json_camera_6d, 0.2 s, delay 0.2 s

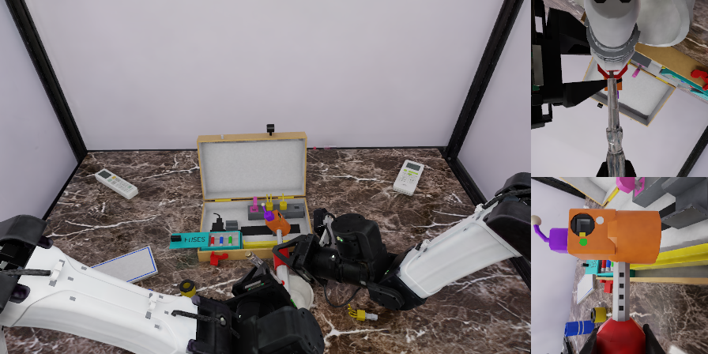R 34 156 725, -76 -2 64, 51 59 62, 30. L -7 160 616, 9 -44 89, -86 42 30, 13. Camera 663, -1 -76 -65
{"right": {"position": [0.034, 0.156, 0.725], "rotation": [0.397, -0.804, 0.443, 0.508, 0.594, 0.624], "gripper": 0.030}, "left": {"position": [-0.007, 0.160, 0.616], "rotation": [0.507, 0.791, 0.343, -0.858, 0.421, 0.295], "gripper": 0.013}}

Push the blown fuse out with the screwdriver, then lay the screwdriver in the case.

{"right": {"position": [0.033, 0.158, 0.725], "rotation": [0.392, -0.804, 0.447, 0.511, 0.595, 0.621], "gripper": 0.017}, "left": {"position": [-0.008, 0.163, 0.617], "rotation": [0.497, 0.798, 0.342, -0.863, 0.413, 0.291], "gripper": 0.000}}
